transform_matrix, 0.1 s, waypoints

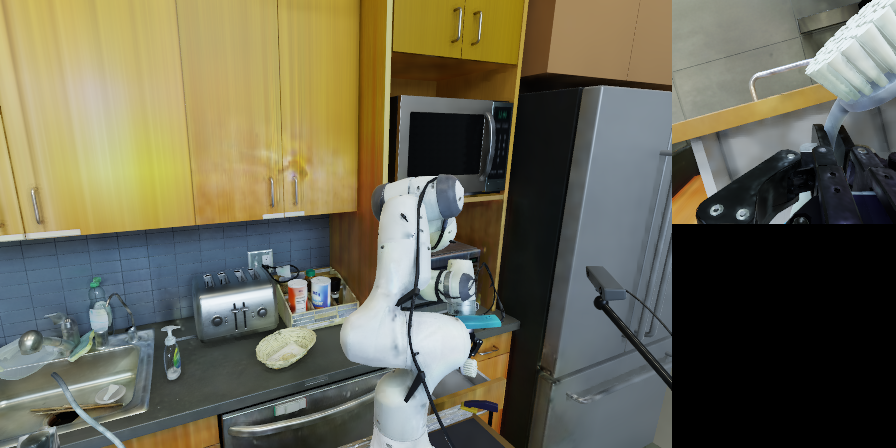R 232 -416 178, -23 9 -97, 31 95 1, 10. Camera -545 410 899, 88 -42 -23, -43 -90 0
matrix: -0.924 0.306 -0.232 0.232 0.293 0.952 0.087 -0.416 0.247 0.012 -0.969 0.178; gripper: 0.010

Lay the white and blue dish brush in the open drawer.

matrix: -0.938 0.314 -0.144 0.258 0.309 0.949 0.055 -0.424 0.154 0.007 -0.988 0.144; gripper: 0.000
